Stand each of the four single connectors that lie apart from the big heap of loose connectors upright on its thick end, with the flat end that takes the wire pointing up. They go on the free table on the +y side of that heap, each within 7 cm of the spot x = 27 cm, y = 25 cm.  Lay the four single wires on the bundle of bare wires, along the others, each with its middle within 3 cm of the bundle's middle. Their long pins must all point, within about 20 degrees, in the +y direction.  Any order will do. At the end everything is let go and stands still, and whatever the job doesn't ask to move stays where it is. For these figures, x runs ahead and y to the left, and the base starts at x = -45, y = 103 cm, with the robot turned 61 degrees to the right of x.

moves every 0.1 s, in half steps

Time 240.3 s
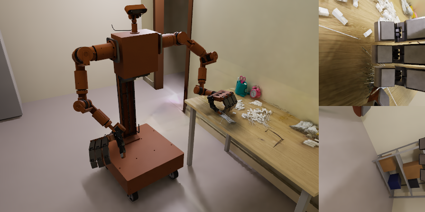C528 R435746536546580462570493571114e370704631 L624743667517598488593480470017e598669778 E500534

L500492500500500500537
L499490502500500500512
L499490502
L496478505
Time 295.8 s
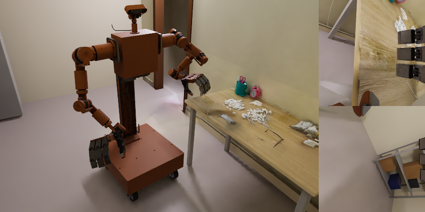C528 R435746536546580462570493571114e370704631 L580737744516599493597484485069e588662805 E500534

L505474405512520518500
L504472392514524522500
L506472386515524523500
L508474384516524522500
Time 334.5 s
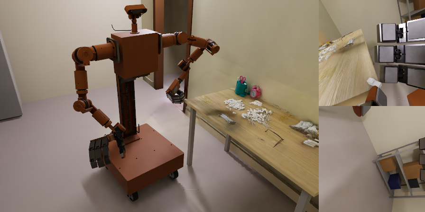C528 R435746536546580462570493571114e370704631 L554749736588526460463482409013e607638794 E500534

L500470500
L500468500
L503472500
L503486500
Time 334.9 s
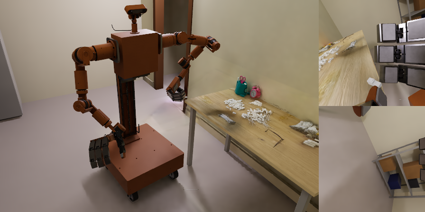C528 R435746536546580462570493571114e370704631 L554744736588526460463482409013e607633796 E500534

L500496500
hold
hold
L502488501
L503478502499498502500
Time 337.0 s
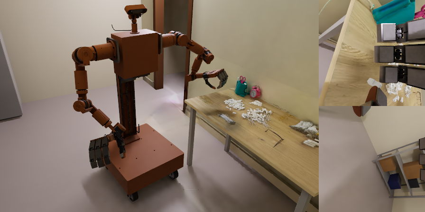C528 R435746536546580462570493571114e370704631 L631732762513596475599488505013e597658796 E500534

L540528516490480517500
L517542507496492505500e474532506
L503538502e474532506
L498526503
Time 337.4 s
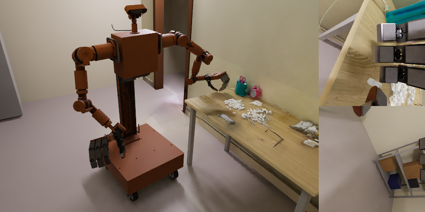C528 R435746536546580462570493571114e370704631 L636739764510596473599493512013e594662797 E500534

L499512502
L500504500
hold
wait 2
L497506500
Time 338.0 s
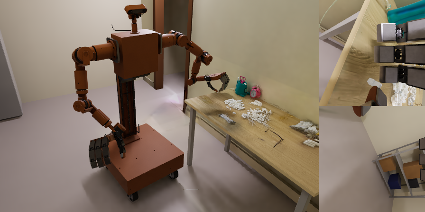C528 R435746536546580462570493571114e370704631 L635740763510596473599493512013e593663797 E500534

L493514500
L493516500
L493516500
L496514499
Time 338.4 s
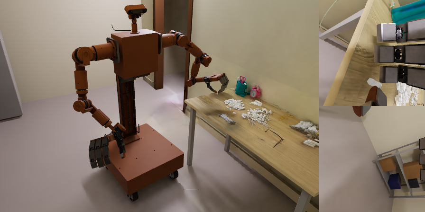C528 R435746536546580462570493571114e370704631 L634743763510596473599493511013e591666797 E500534

L498512499
L500506500
hold
hold
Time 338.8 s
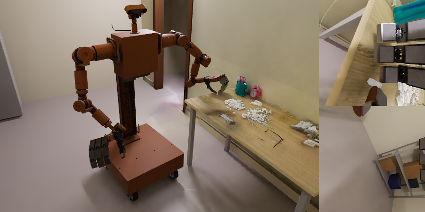C528 R435746536546580462570493571114e370704631 L634744763510596473599493511013e590667796 E500534

hold
L500500500500500500514
L500500500500500500514
hold
hold
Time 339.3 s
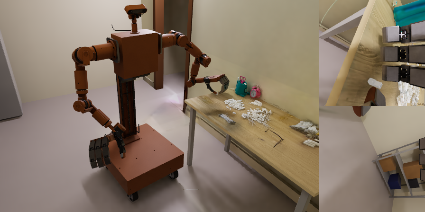C528 R435746536546580462570493571114e370704631 L634744763510596473599493511026e590667796 E500534

hold
hold
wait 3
L497486500
L497472500
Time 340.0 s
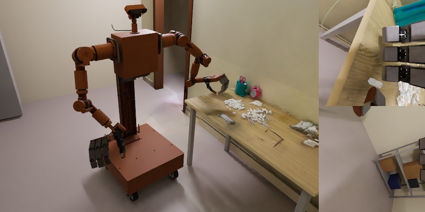C528 R435746536546580462570493571114e370704631 L633743764510596473599493512026e591666797 E500534

L492456494
L487446488
L489454487
L493468490
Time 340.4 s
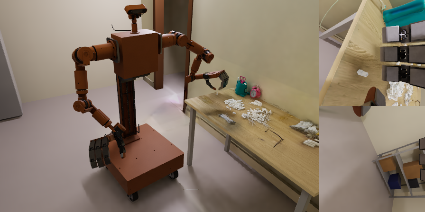C528 R435746536546580462570493571114e370704631 L631734762510596473599493512026e596658798 E500534

L496484495
L498496499
hold
hold
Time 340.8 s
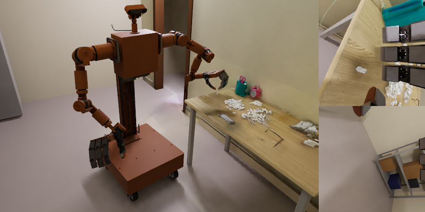C528 R435746536546580462570493571114e370704631 L630733761509596473599494511026e597656798 E500534

L502498487500494503540
L502496474498486506540
L503492441497472510516
L507490416497460515500
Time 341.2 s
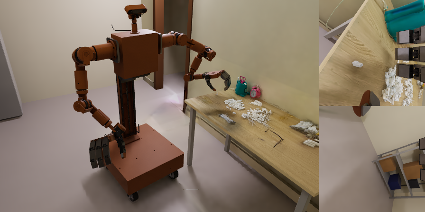C528 R435746536546580462570493571114e371704631 L631732754509596475596498528069e600654795 E500534

L507484389493450520500
L508484380495444521500
L508482370492442521500
L508486370492442521500
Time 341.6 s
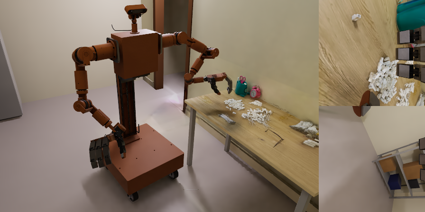C528 R435746536546580462570493571114e371704631 L633729729506597475576512564069e602659783 E500534

L507488371492442521500
L507486371493442520500
L509488373493442520500
L505490370492442521500e454556343
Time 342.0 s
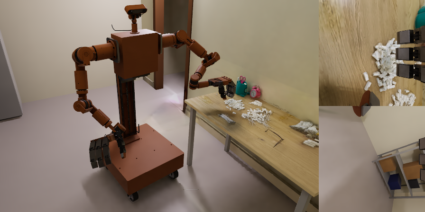C528 R435746536546580462570493571114e371704631 L635727703502596473539524589069e599671755 E500534

L504492386493450520500e447540355
L502494402494456515500
L501510437497472510500
L499524464498488506500
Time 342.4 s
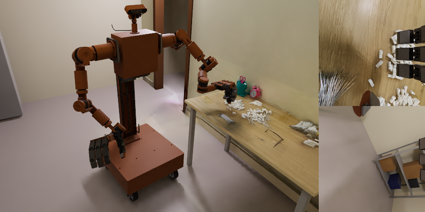C528 R434746536546580461571493571114e370704631 L636727685500595470512530595069e590676731 E500534

L498530486
L498524496e476520495
L500514500e482516502
L500504500
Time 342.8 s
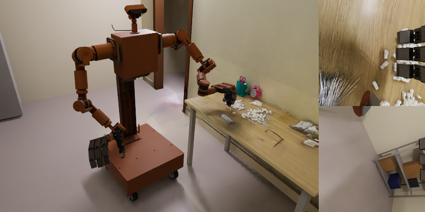C528 R434745536546580461571493570114e370704632 L636731684500595470511530595069e586679729 E500534

hold
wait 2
L500512500495498497500
L498522499491494491500
L497528500493496493500
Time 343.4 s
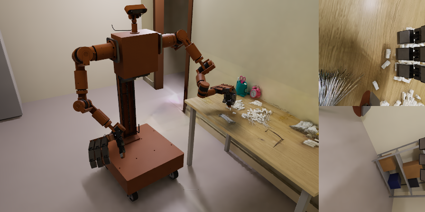C528 R434745536546580461571493570114e370704632 L636734684504594466510533594069e584680728 E500534

L498528499494498495500
L500524500
L498520499
L492510494e479512495
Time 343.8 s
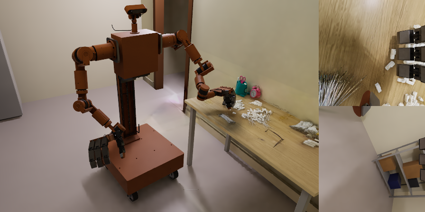C528 R434745536546580461571493570114e370704632 L636738684507593464510535593069e580682728 E500534

L484502488e477512491
L470502476
L460502466
L458502465
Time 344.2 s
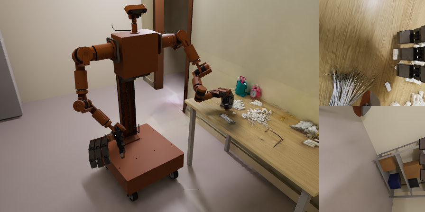C528 R434745536546580461571493571114e370704632 L630739679506593464510535593069e575684723 E500534

L462500470
L474500479
L483500486
L492488494
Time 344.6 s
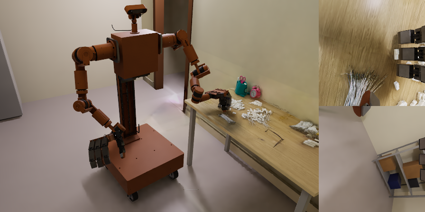C528 R434745536546580461571493571114e370704632 L625739675506593465510535593070e571684720 E500534

L497478498e496506505
L504478505504506501500e502510518
L507482510508512499500
L510496524518526498500
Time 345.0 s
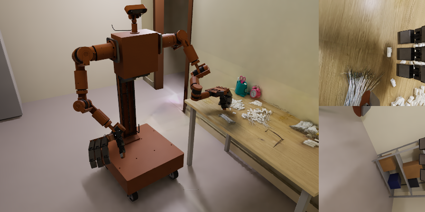C528 R434745536546580461571493571114e370704632 L625735676503595469516530594069e573685724 E500534

L514506532527538497500
L516510539531546498500
L518510540534548497500
L518510540531544498500e544492586
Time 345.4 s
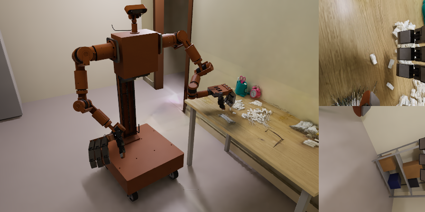C528 R434745536546580461571493571114e370704632 L629737683498600492546508588069e583685740 E500534

L516510536528542498500e540486581
L512508531521534498500
L513506527518526498500
L508504516513516499500
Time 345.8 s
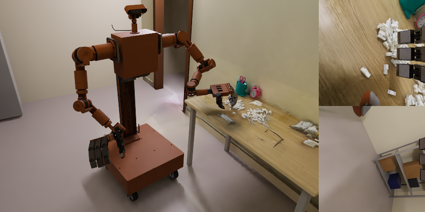C528 R434745536546580461571493571114e370704632 L631738689500600507565495576069e590681752 E500534

L504502508507510500500
L502502504
hold
hold
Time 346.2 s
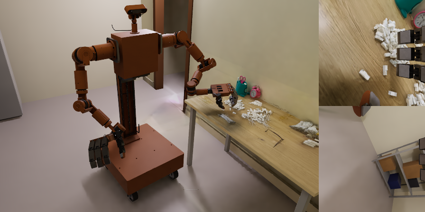C528 R434745536546580461571493571114e370704632 L632738689500600510568493573069e591680754 E500534

hold
hold
L499500502500500500460
L499500502500500500460
hold
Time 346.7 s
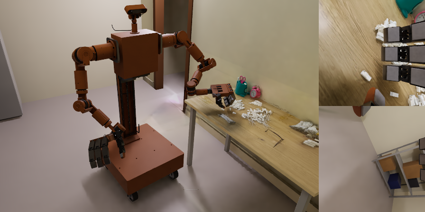C528 R434745536546580461571493571114e370704632 L631739690499599510568493573029e591680754 E500534

L501498498498500499493
hold
hold
hold
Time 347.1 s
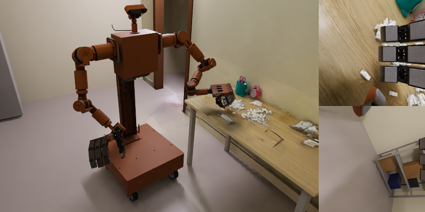C528 R434745536546580461571493571114e370704632 L631738690500600509568493573023e591681754 E500534

hold
hold
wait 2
L498508506500498500500
L497516510
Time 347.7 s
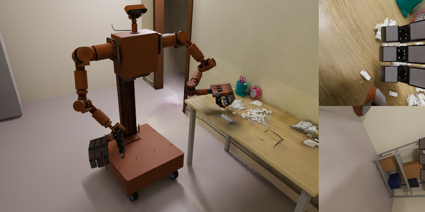C528 R434745536546580461571493571114e370704632 L631739690500600509568493573023e590681755 E500534

L493528520502494501500
L492536524502492501500
L494534518
L496528512
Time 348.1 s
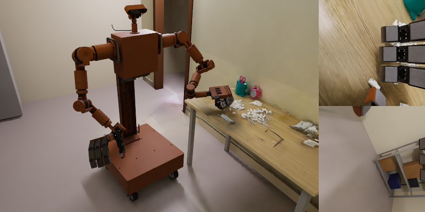C528 R434745536546580461571493571114e370704632 L630746694499600510565493576023e588683755 E500534

L498522506
L499516502
L500508500
L500504500
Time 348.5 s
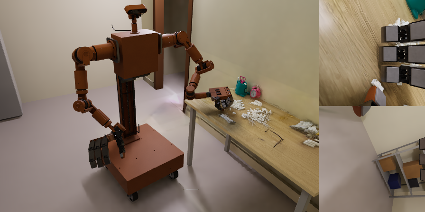C528 R434745536546580461571493571114e370704632 L631748694500600509565493576023e586684755 E500534

hold
hold
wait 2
L499502502500498500491
L499504502500498500491
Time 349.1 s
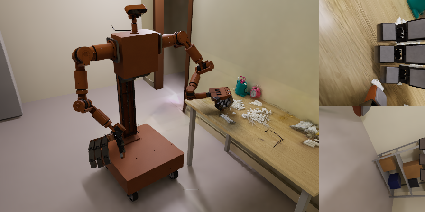C528 R434745536546580461571493571114e370704632 L630748694500600509564494576014e586685754 E500534

L499504502
hold
L499494502
L499484502
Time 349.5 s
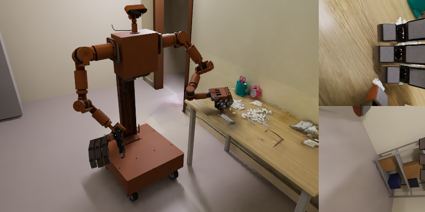C528 R434745536546580461571493571114e370704632 L630748695499600510564493576014e586684754 E500534

L499474502
L502464501
L503472500
L501482498
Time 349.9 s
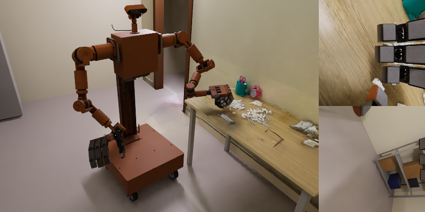C528 R434745536546580461571493571114e370704632 L630743695499600510564493576014e588683755 E500534

L500492500
hold
hold
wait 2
L489500505502510501500
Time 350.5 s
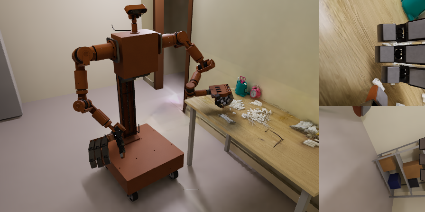C528 R434745536546580461571493571114e370704632 L630742695499600510565493576014e590682757 E500534

L480498510502520501500
L460496525500540500500
L439494537500558500500
L422494550503574500500
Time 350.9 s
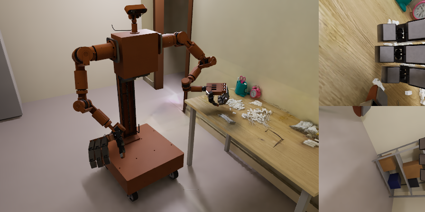C528 R434746536546580461571493570114e370704632 L617740701503600509590493543014e596671773 E500534

L416490553501584498500
L410492556503588500500
L417490554501586498500
L412494555502588497500
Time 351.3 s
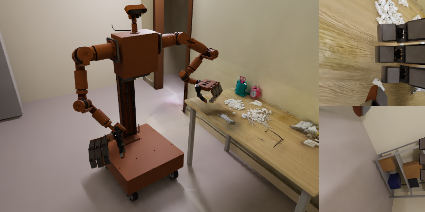C528 R434746536546580461571493571114e370704632 L600739709507600505599493488014e603654789 E500534

L413494556502586497500
L412496555501588498500
L415498550501586498500
L414500551501588496500
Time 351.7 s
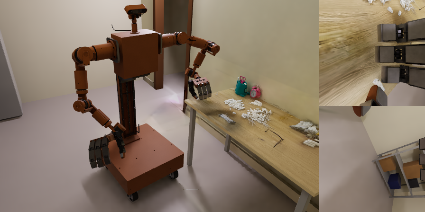C528 R434746536546580461570493571114e370704631 L581739721509600500572494431014e607641793 E500534

L413500548500586497500
L412502547500586497500
L414502547500586497500
L425502542500576497500
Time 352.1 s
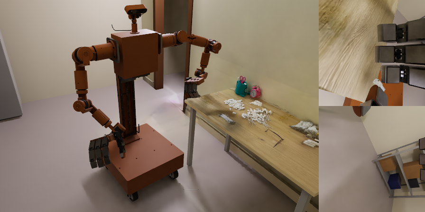C528 R434745536546580462570493571114e370704631 L562739732509600495518494402014e609639789 E500534

L439502533498562499500e521504446
L463520517498540499500e519520440
L484532505498520499500
L492530501498508499500
